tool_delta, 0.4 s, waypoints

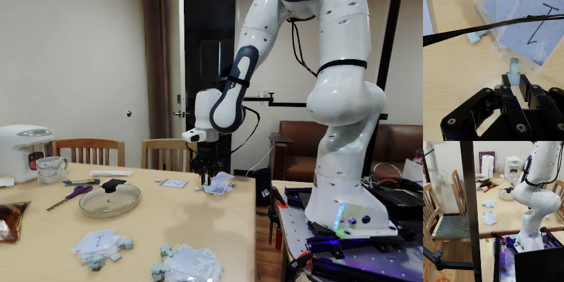R -17 343 771, -1 100 3, 95 2 -32, 20. Camera 417, 0 23 97, 100 -1 0

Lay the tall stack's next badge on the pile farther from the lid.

R518489534497498495480
